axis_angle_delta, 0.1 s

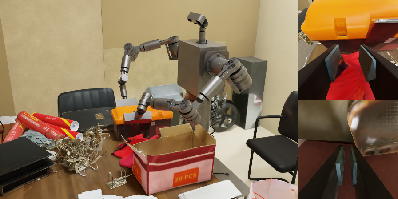R 394 -234 56, -2 53 -85, -100 -5 -1, 9. L 435 19 154, -10 -78 -62, -99 12 0, 33. Camera 942 1680 934, -32 -88 -34, -94 34 0

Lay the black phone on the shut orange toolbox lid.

right position: -0.7 -0.7 0.0; rotation: -0.39 0.83 0.41 0.8; gripper: 0.8
left position: 0.0 0.0 0.0; gripper: 3.3
